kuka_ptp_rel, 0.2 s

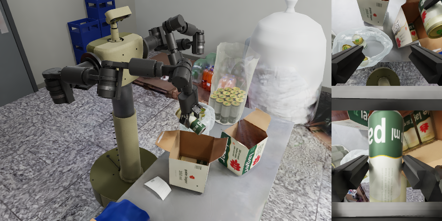R joints 8 96 151 18 -42 82 32, 544 -86 317, 0 31 -95, -20 -93 -30, 56. L joints -19 94 -21 -85 101 -102 92, 407 76 370, 45 -15 -88, -2 -99 16, 75. Camera 935 -886 982, -46 68 -56, 83 56 0

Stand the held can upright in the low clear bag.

R: PTP_REL {A1 -0.64, A2 -1.37, A3 -3.58, A4 0.13, A5 8.01, A6 0.04, A7 3.68}
R: GRIP(40.8)
L: PTP_REL {A1 -0.72, A2 0.16, A3 -0.38, A4 0.21, A5 0.02, A6 0.22, A7 1.30}
L: GRIP(77.6)
